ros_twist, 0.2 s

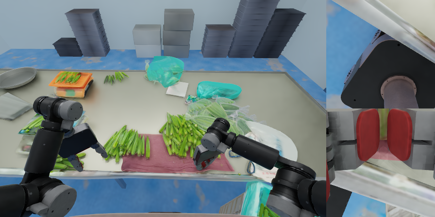R 406 -220 7, 0 0 -100, 33 -94 0, 16. L 384 376 136, -1 0 -100, 53 -85 -1, 106. Base. Head 0 47. Camera 77 2 864, 69 1 -73, 0 -100 -1

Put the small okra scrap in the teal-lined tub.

right_twist: {linear: {x: 0.001, y: 0.002, z: -0.001}, angular: {x: 0.00, y: 0.00, z: 0.00}}
right_gripper: {position: 0.011}
left_twist: {linear: {x: 0.000, y: 0.000, z: 0.000}, angular: {x: 0.00, y: 0.00, z: 0.00}}
left_gripper: {position: 0.106}
cmd_vel: {linear: {x: 0.000, y: 0.000}, angular: {z: 0.00}}
head: {pan: 0.00, tilt: 0.00}
